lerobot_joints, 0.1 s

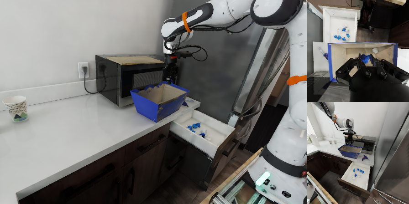R joints 7 23 -5 -93 0 103 -10, 604 26 230, -23 -6 -97, -22 98 -1, 39. Camera -27 661 496, 70 -57 -43, -58 -80 13
{"j1.pos": 7.4, "j2.pos": 22.5, "j3.pos": -4.8, "j4.pos": -93.0, "j5.pos": -0.4, "j6.pos": 102.8, "j7.pos": -10.3, "grip.pos": 44}

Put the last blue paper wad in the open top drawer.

{"j1.pos": 2.9, "j2.pos": 16.3, "j3.pos": -7.4, "j4.pos": -100.3, "j5.pos": -1.1, "j6.pos": 105.6, "j7.pos": -17.7, "grip.pos": 0}
